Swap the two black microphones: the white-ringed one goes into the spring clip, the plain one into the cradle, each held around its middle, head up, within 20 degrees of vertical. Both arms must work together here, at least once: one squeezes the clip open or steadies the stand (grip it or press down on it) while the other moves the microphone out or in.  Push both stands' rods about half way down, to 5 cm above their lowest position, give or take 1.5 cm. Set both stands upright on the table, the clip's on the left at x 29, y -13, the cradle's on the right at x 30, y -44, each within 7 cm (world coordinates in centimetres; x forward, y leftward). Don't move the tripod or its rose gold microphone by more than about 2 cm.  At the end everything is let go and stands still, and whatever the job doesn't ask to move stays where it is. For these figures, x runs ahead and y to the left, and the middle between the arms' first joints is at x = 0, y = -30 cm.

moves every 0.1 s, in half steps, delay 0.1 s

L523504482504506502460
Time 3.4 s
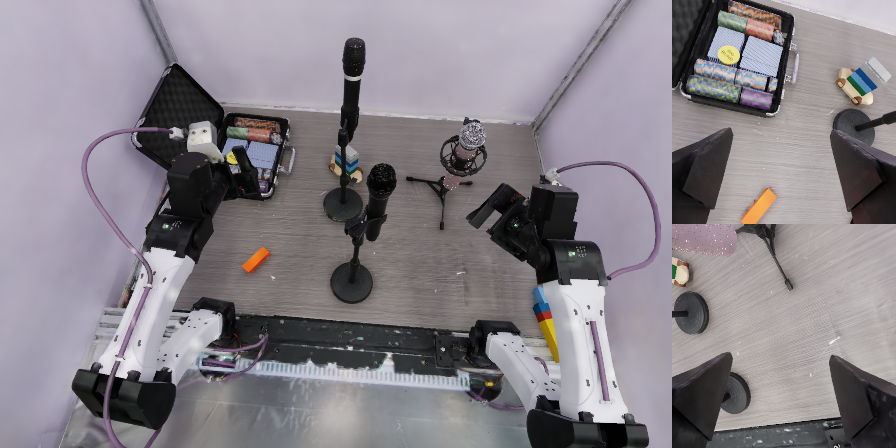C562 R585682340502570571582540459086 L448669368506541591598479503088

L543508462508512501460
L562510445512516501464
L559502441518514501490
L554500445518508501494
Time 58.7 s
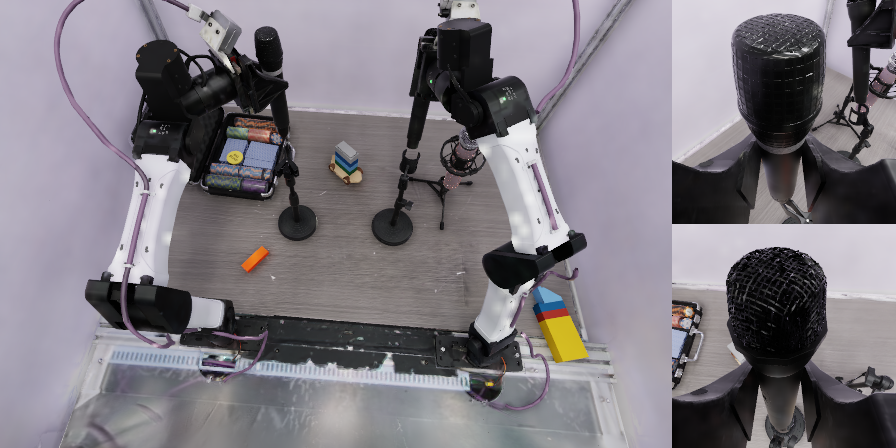C562 R547630397496538592600506502034 L478620385578502562562499422034

hold
R504504500500500502490
R508508499
R512512499500500504490
R512506497502500506490
R511488491509500509490
R511476489513500511490
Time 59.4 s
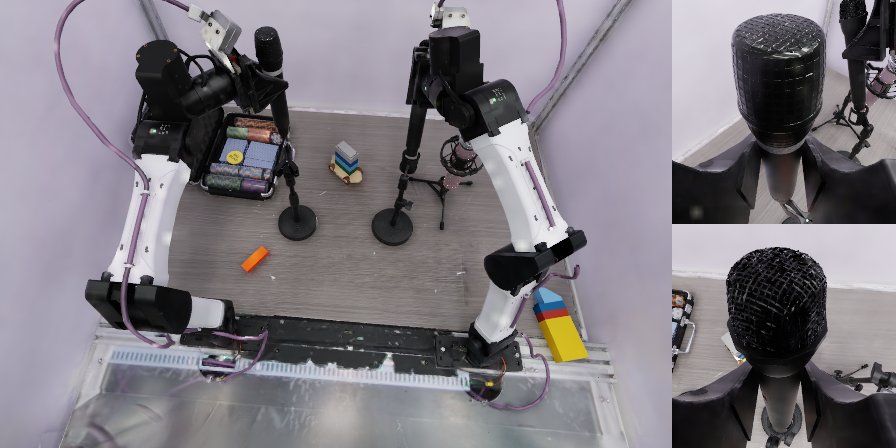C562 R547637397497543590600504502034 L478620385578502562562499422034

R509476487513500509490
R507482489513502509490
R505486492511502507490
R505492492509502507490
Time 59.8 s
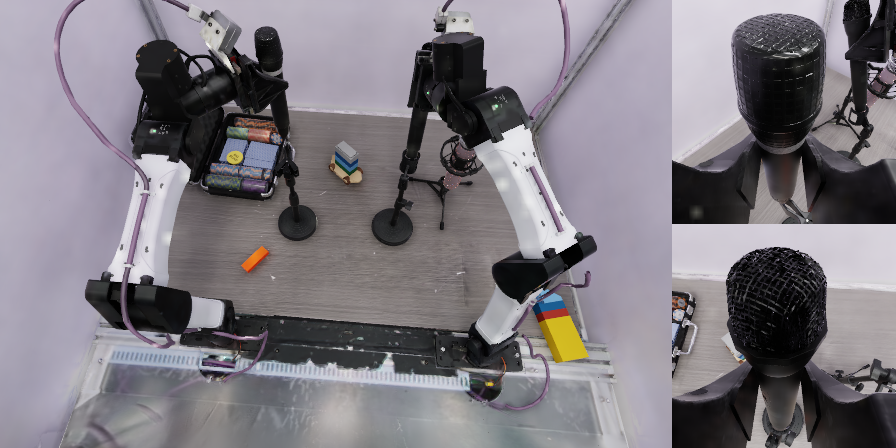C562 R548637396497542591600505501034 L478620385578502562562499422034

R507490491510502505490
R507490489510502505490
R507488487510502505490
R505486486511502507490
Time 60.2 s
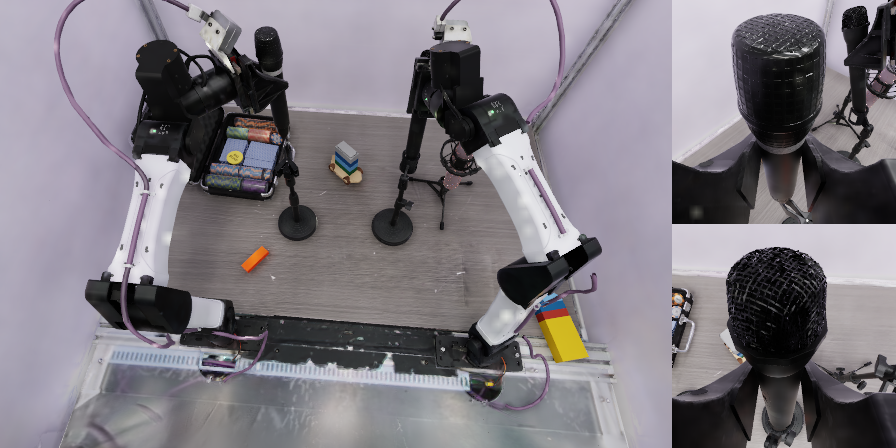C562 R548640396497542591600505501034 L478620385578502562562499422034

R503490486510502505490
R503492486508500505490
R501492484512500503490
R501492482514500501490
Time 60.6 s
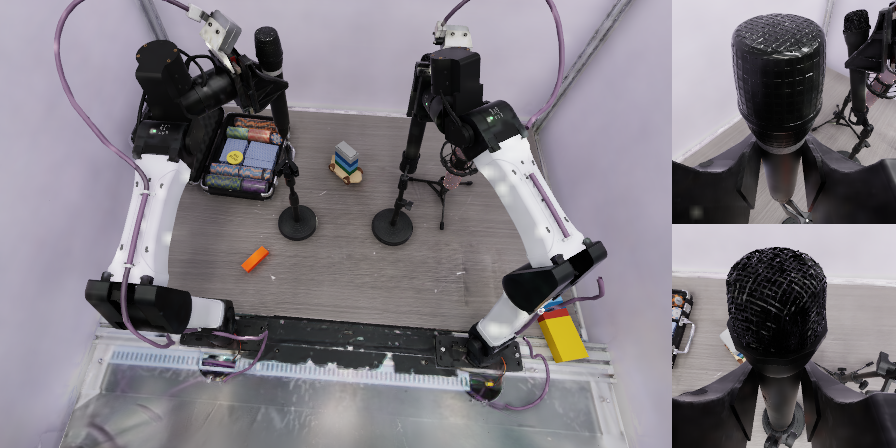C562 R548642395497541591600506501034 L478620385578502562562499422034

R501490482514500501490
R498484480518500501490
R498488478518500499490
R496490476520500496490
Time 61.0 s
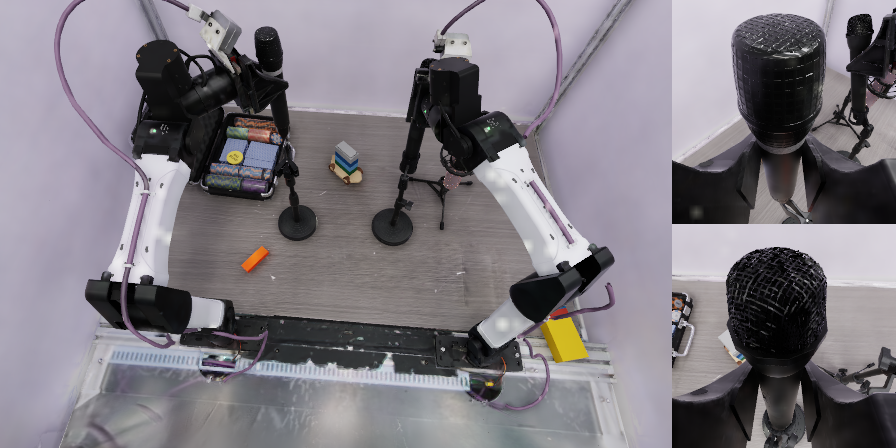C562 R548643393498538593600506500034 L478620385578502562562499422034

R496484478520500496490
R496486480520500496490
R499490482518500497490
R499494482518502497490
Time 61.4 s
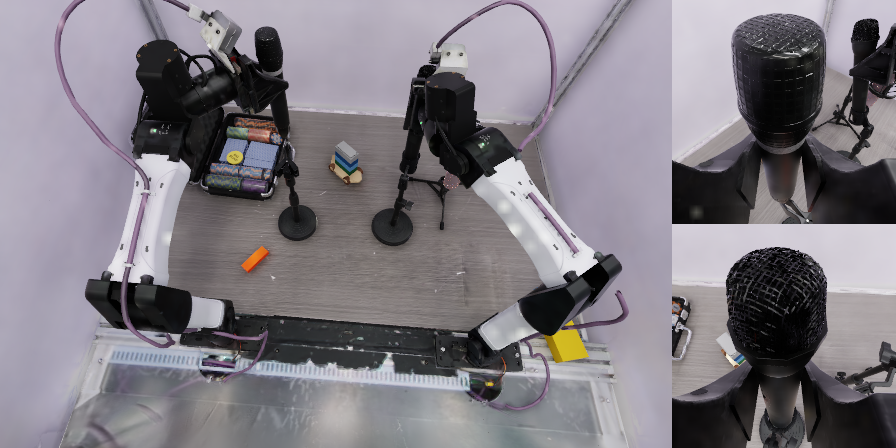C562 R547644391499532595600504500034 L478620385578503562562499422034

R499494482518502497490
R498494480518502497490
R498496480518502497490
R500496480518502497490
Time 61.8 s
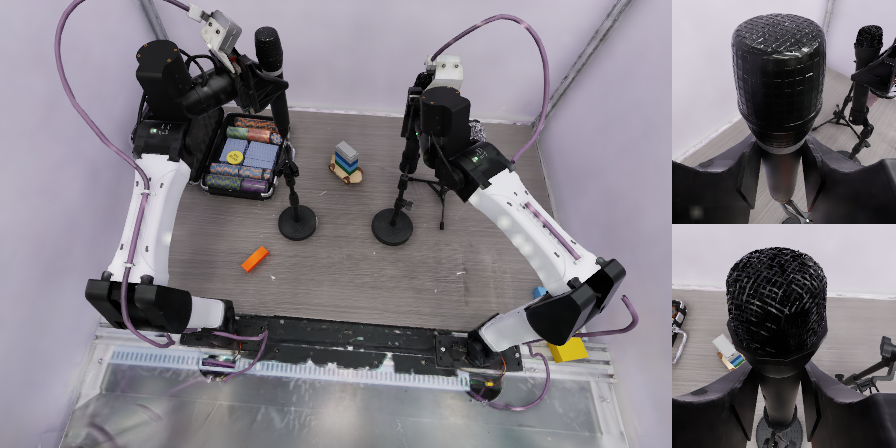C562 R546646389501527596600501498034 L478620385578503562562499422034

R501494482516502497490
R503496486514502499490
R503498488510502499490
R505502490508502501490
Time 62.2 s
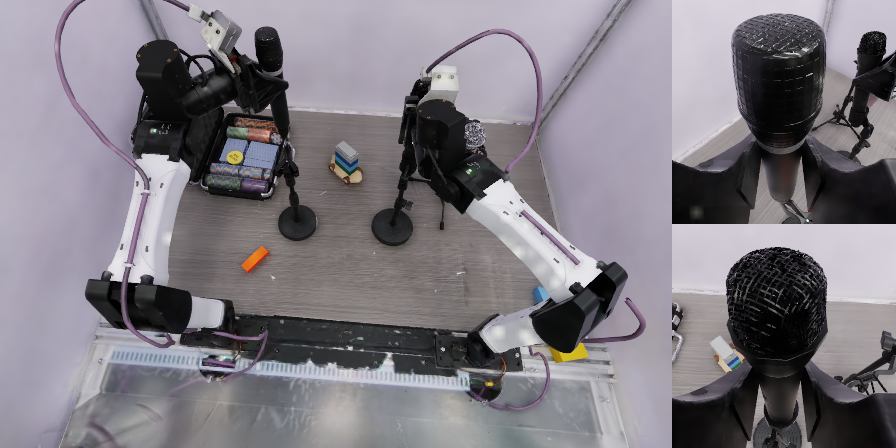C562 R546648388503523597600499497034 L478620385578502562562499422034

R505504490508502501490
R505506488506502502490
R503508488506502502490
R503506488506504502490
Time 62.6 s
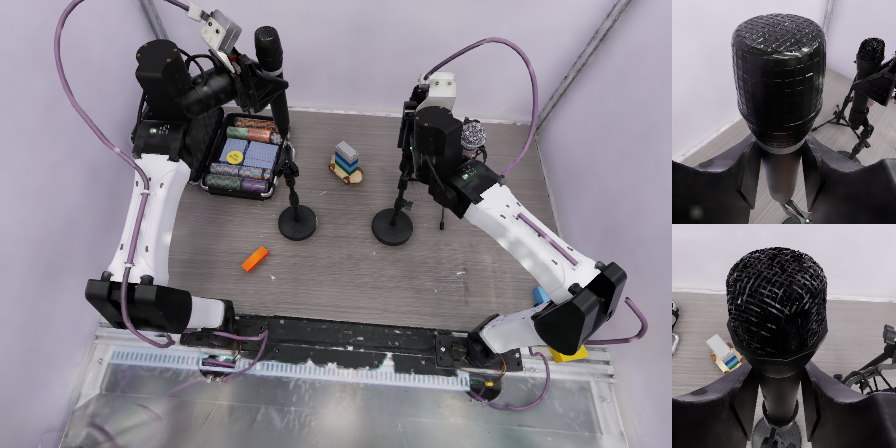C562 R546650387504522597600498496034 L478620385578502562562499422034

R505508488506504502490
R505510490506504502490
R505512490506502502490
R505512488506502502490
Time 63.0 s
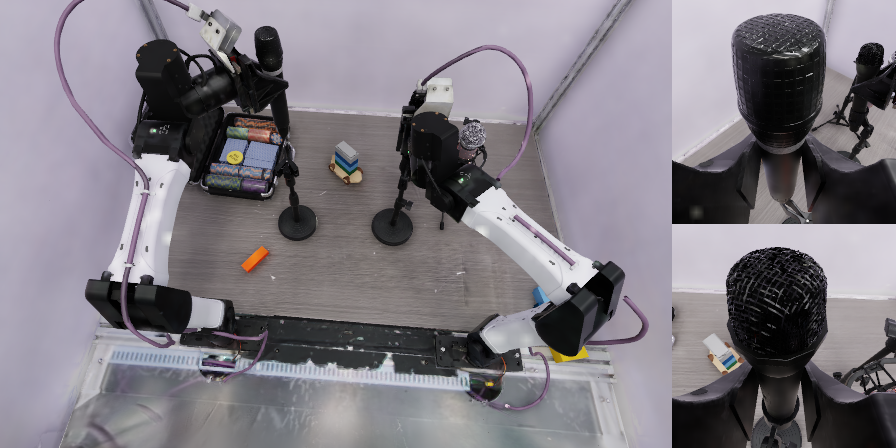C562 R546652387506521597600498494034 L478620385578502562562499422034

R505514488506502502490
R505512490504504502490
R505512490
R505512490
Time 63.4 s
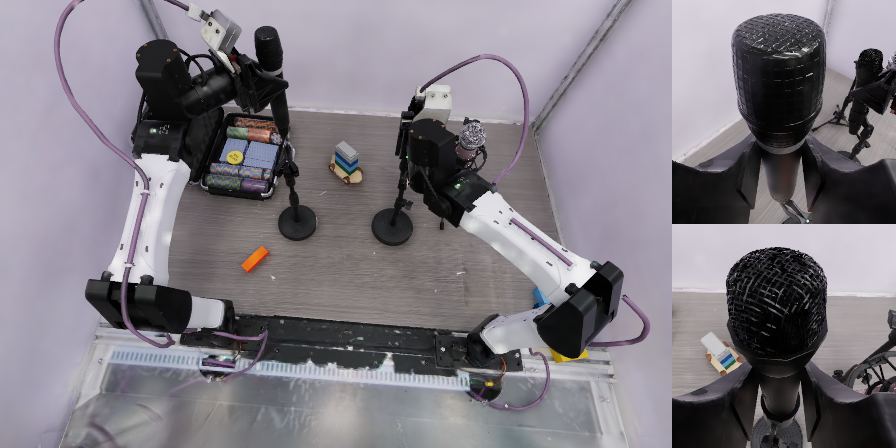C562 R546655386507521598600498493034 L478620385578502562562499422034

R505518490
R505520488
R503520488
R503520488
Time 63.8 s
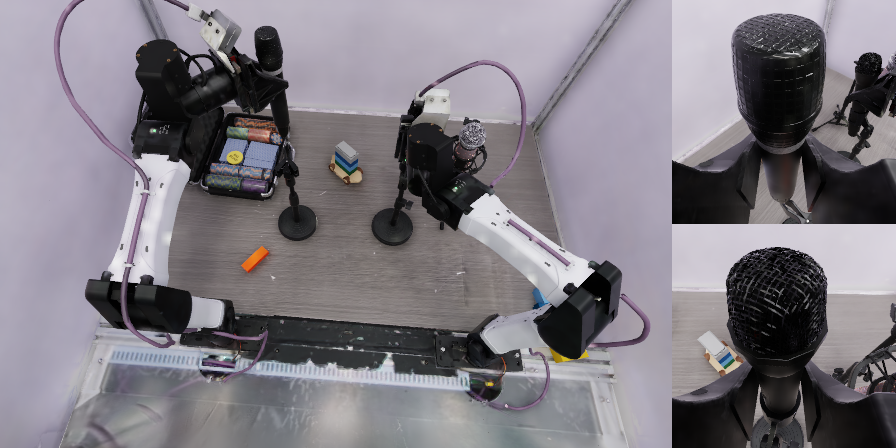C562 R547657386508520598600498492034 L478620385578502562562499422034

R503520488
R503522488
R503522486
R503522486
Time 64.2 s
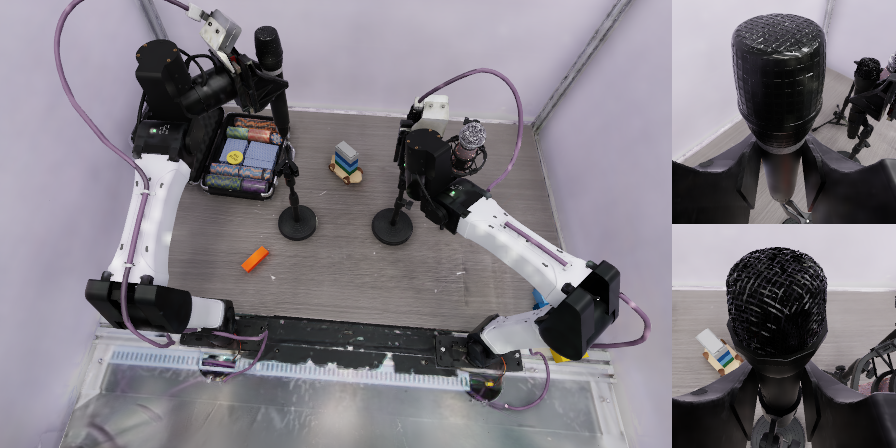C562 R547660385509520598600499491034 L478620385578502562562499422034

R503522486
R503522486
R503524486
R503524486
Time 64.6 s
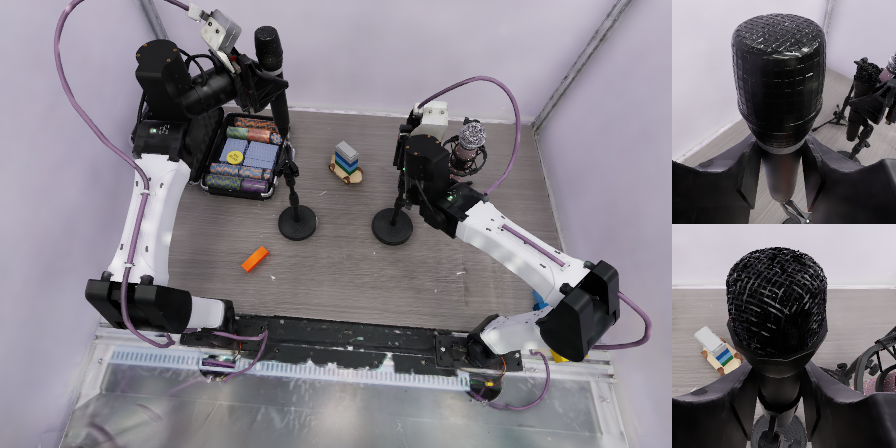C562 R547662385509520598600500491034 L478620385578502562562499422034

R503524486
R501524486
R501524488
R503524488
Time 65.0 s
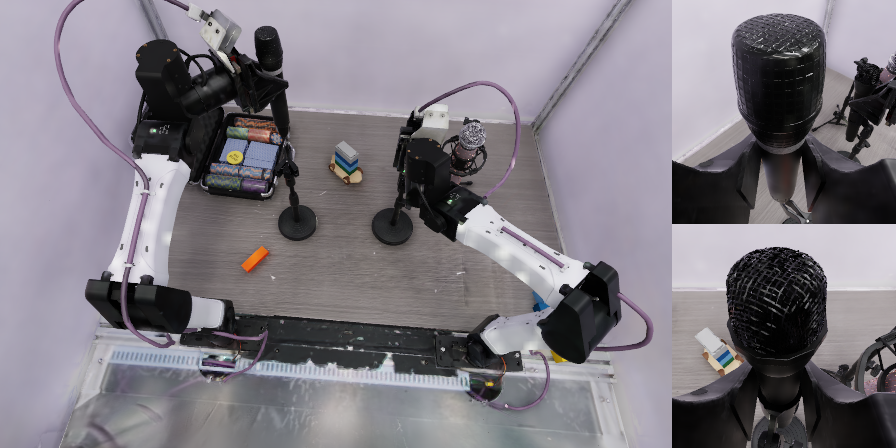C562 R547662385509518598600500491034 L478620385578502562562499422034

R501524488
R501524488496498496490
R501524488496498496490
R500500500500500500490
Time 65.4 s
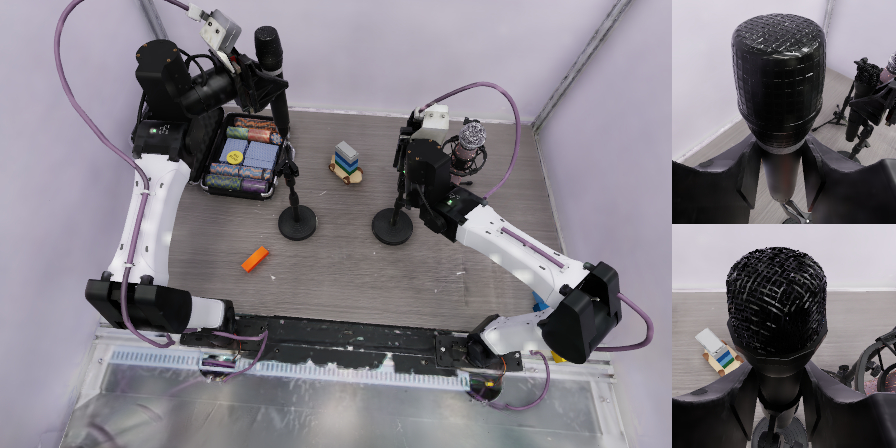C562 R547662384509517598600501491034 L478620385578502562562499422034

R500500500
hold
hold
R500502502500500500539 L500502500500508500490
R500502502500500500539 L502504498500516500490
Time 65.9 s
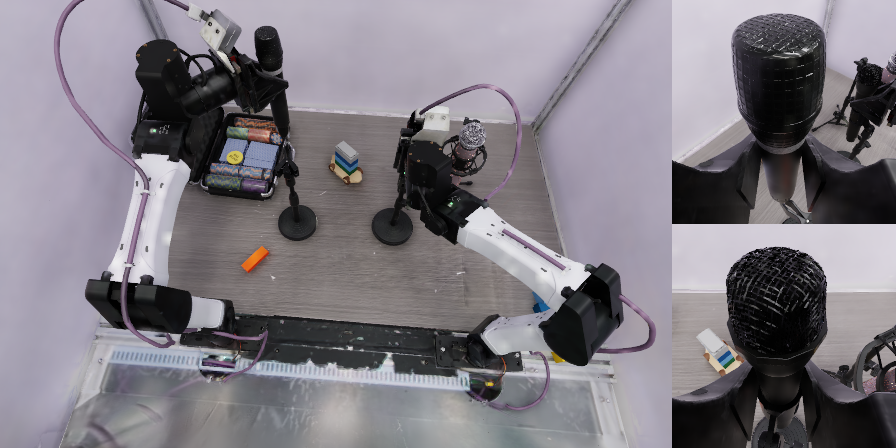C562 R547662384508516598600501491035 L478620385578502562562499422034

R500502502500500500536 L502508498502526500490
L502512496500534500490
R499498484 L503512492500540500490
R497496466 L505510488502546500490
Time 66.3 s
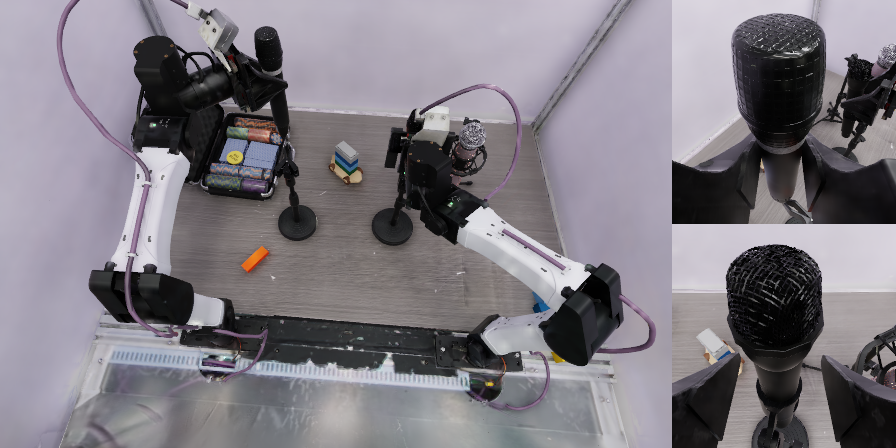C562 R547662384508516598600501492072 L478621386584502554554499416034

R485496439 L507508483502546500490
R479490419 L504508480502544500490
R484484429 L504506480500536500490
R475494442506506502500 L503504482500526500490
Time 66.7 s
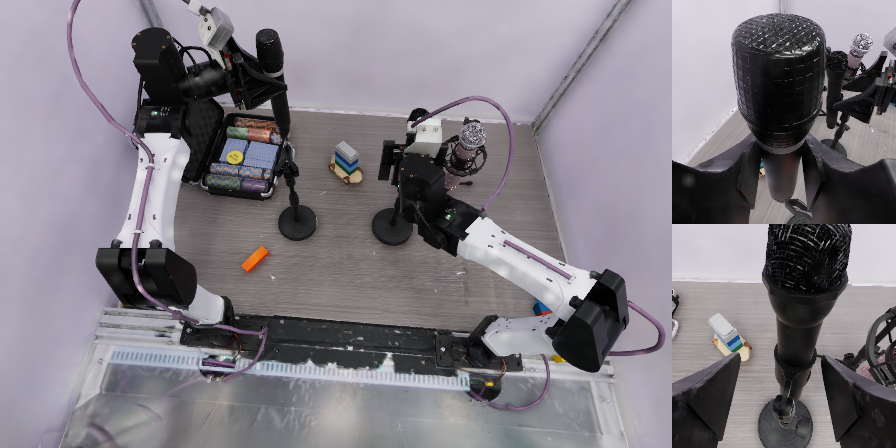C562 R541663375505517598600500495072 L479622386593501537537500407034

R466508455506506500500 L499502486500516500490
R448518454506506498500 L497502490498508500490
R459510469506506500500 L496504494
R456510478508506501500 L494506498
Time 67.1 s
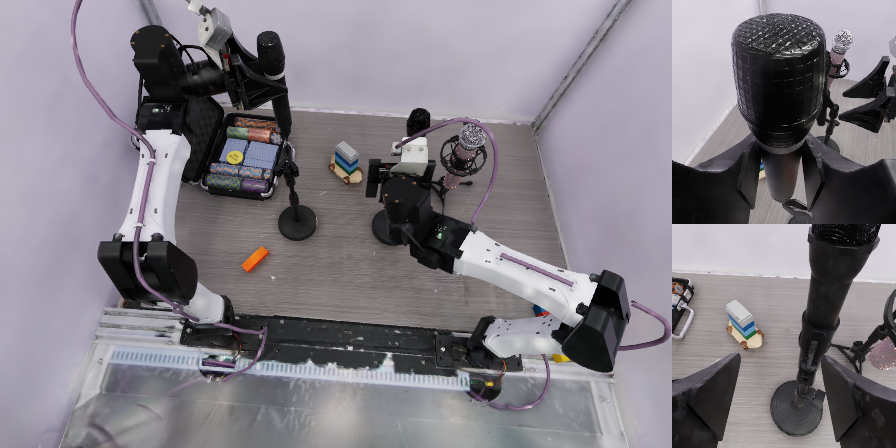C562 R533664366503516599600498498072 L480622384596500528528502404034

R452508478508508503500 L494506500
R433508471510504505500 L496506500
R446508476508504503500 L500506502
R446500482510506505500 L500506502
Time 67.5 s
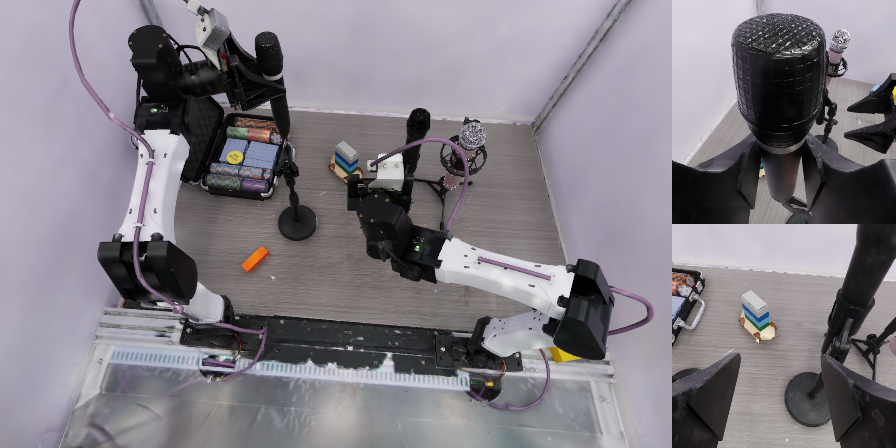C562 R524668361502514599600496499072 L479622384596500528528502404034

R445492484511506509500 L500506502
R428492480513504509500 L500506500
R441486485511504509500
R437474493511504511500
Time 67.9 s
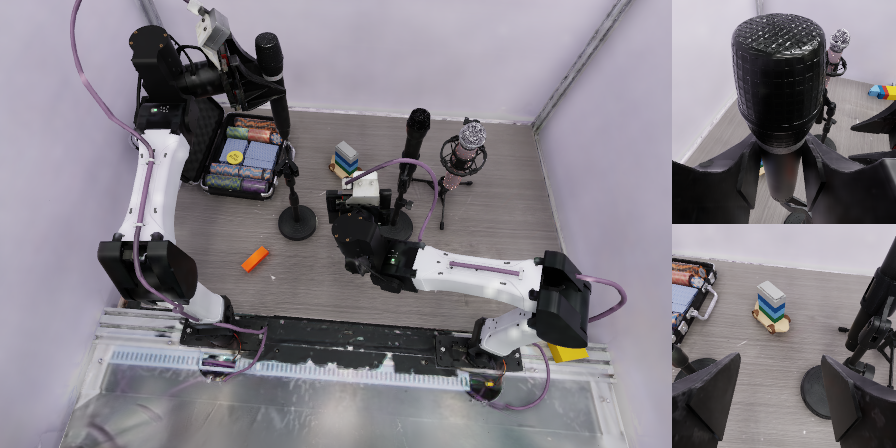C562 R514673357501512599600494500072 L479622384596501528528500404034

R434468499511504511500
R416468499513502511500
R432476498509502507500
R432478504508502505500
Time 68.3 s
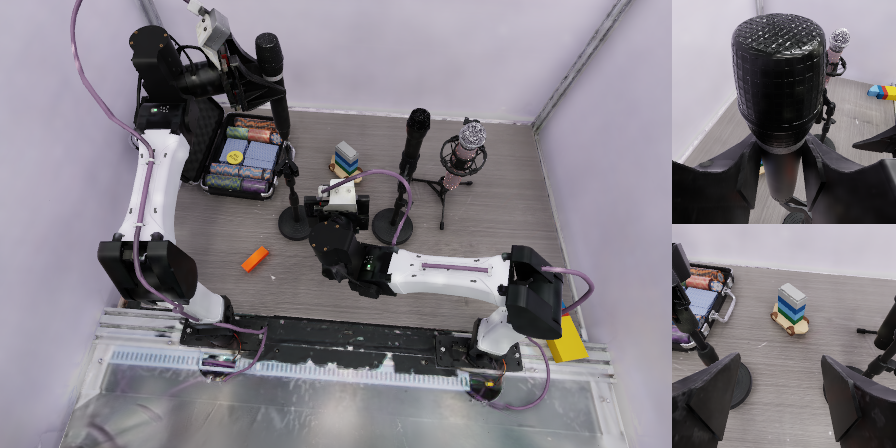C562 R503673356500509600600496501072 L479622384596501528528500404034

R431470514508502505500
R419466519511502507500
R433474514508500505500
R441478513506500503500
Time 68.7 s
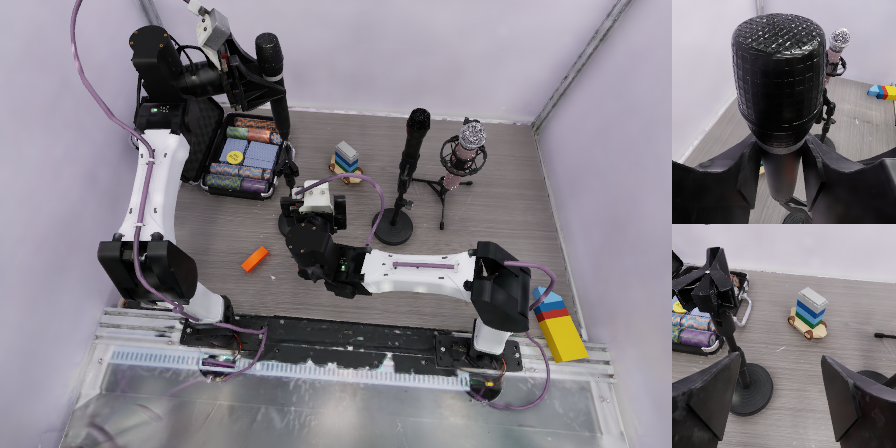C562 R492673357499506600600496501072 L479622384596501528528500404034

R451472512506500503500
R451466514506500505500
R457472512506500503500
R465478509
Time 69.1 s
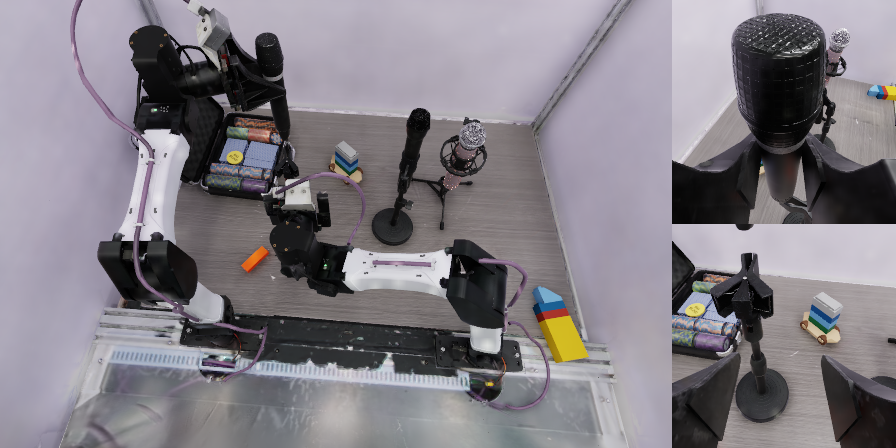C562 R485673359499504600600496502072 L479622384596501528528500404034

R471478508
R473476508
R475476508504500506500
R475478508504500504500
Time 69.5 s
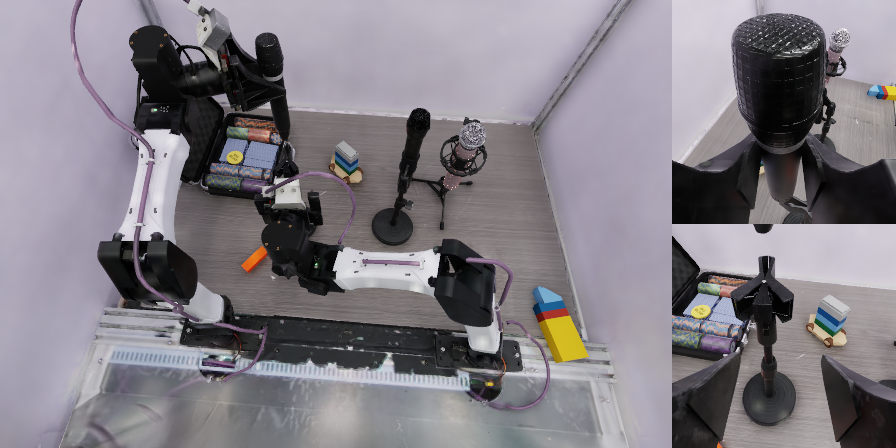C562 R481673360498504600600496502072 L479622384596501528528500404034

R474480506
R478480506
R484478503
R490478503
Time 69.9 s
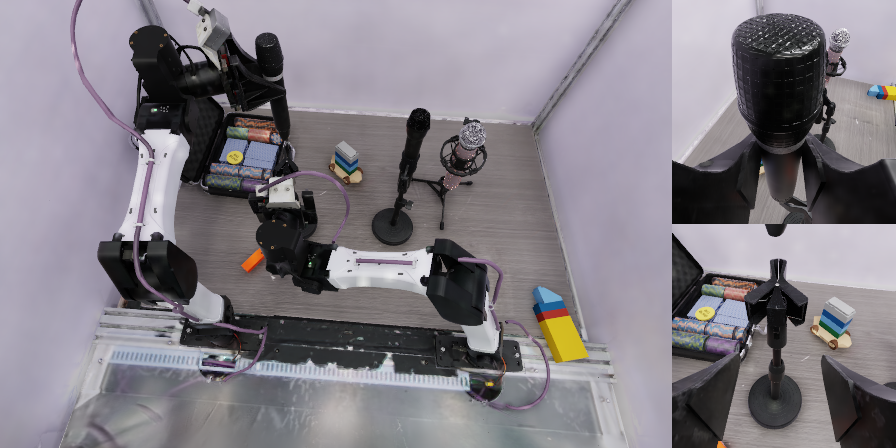C562 R478673360498503600600495502072 L479622384596501528528500404034

R492478503
R492478503
R494482502
R496490502
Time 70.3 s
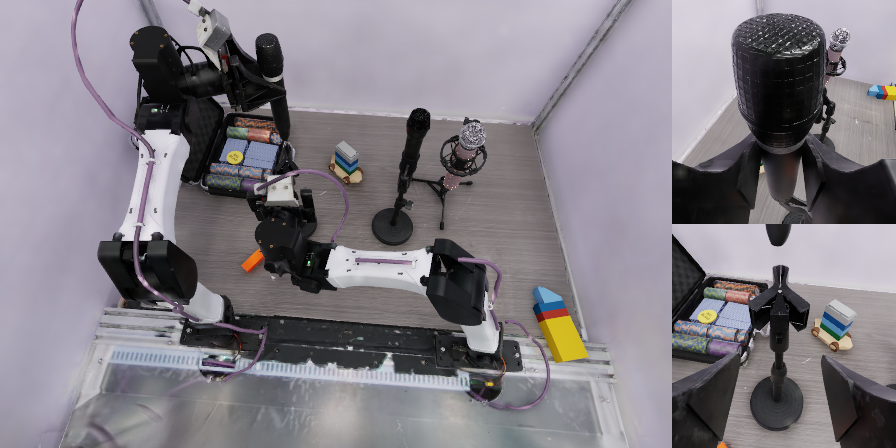C562 R477671361498502600600496502072 L479623384596501528528499404034

hold
hold
hold
hold
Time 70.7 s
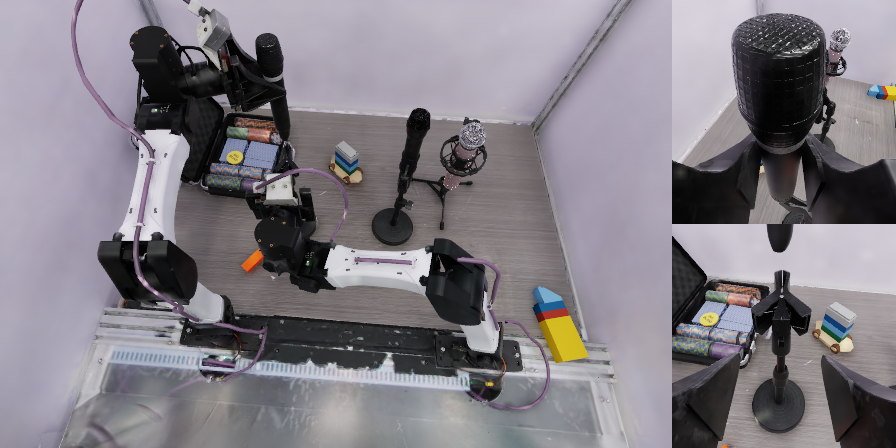C562 R477670361498502600600497502072 L479623384596501528528499404034

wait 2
R501498510
R500498520
R499498534500498502500
R499500542
R502504546
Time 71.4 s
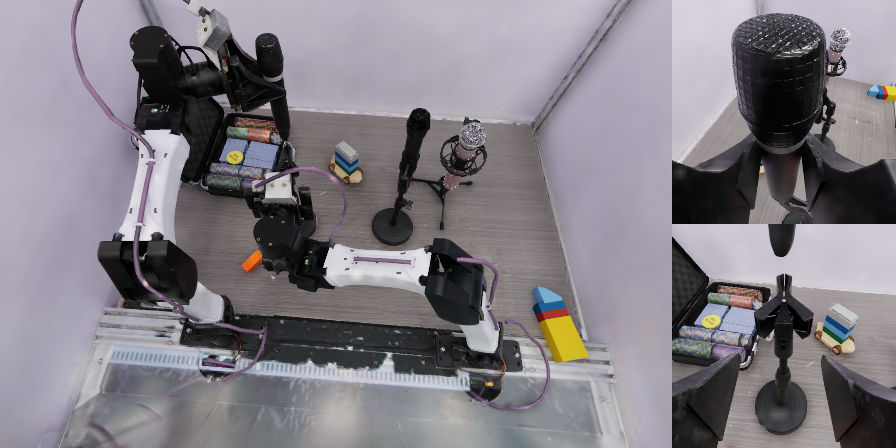C562 R476669362498501600600498502072 L479623384596501528528499404034

R501504538
R498506530
R496508526498494496500
R498508528498496496500
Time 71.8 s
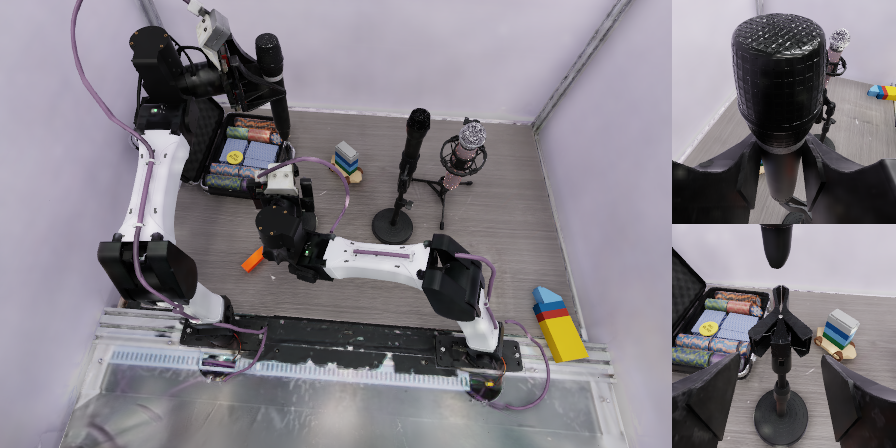C562 R477669366499501600600499501072 L479623384596501528528499404034

R501508532498496496500
R501510532
R500510528498496496500
R498510522498496496500
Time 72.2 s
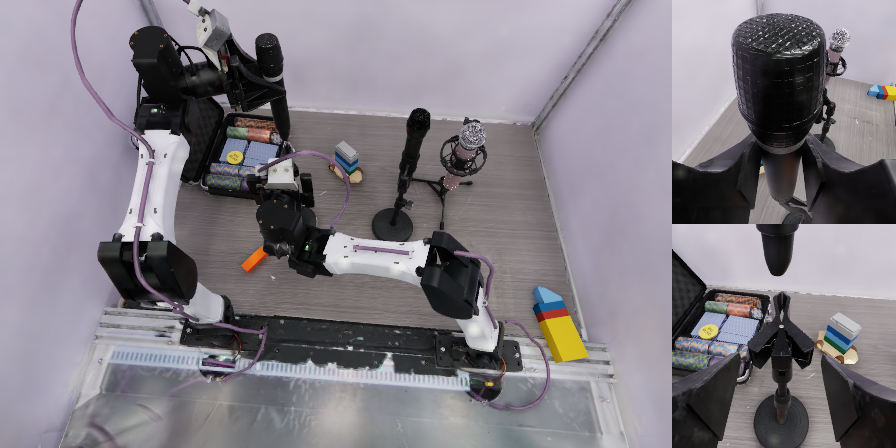C562 R477669369499501600600499501072 L479623384596501528528499404034

R499510516498496496500
R499510514
R501510512
R501510512
